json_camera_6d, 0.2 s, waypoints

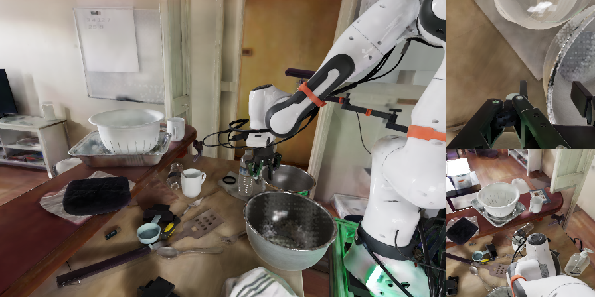R 154 117 867, 9 91 41, 93 -22 29, 52. Camera 548, 4 -93 -38
{"arm": {"position": [0.154, 0.117, 0.867], "rotation": [-0.353, -0.359, 0.864, 0.931, -0.224, 0.287], "gripper": 0.052}}

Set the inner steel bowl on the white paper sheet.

{"arm": {"position": [0.153, 0.108, 0.863], "rotation": [-0.350, -0.357, 0.866, 0.932, -0.225, 0.284], "gripper": 0.053}}
